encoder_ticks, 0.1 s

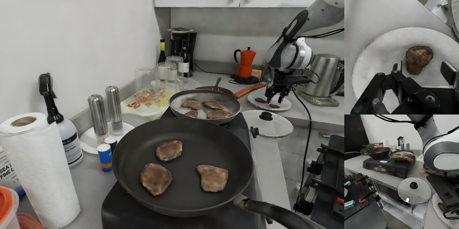R joints -31 42 -14 -106 18 149 -22, 453 -449 34, 2 -1 -100, 57 82 0, 69. Camera 257 649 481, 56 -68 -48, -77 -64 1
1692,2523,1892,837,2251,3743,1801,69

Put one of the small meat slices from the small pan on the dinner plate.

1726,2463,1904,829,2219,3696,1751,87
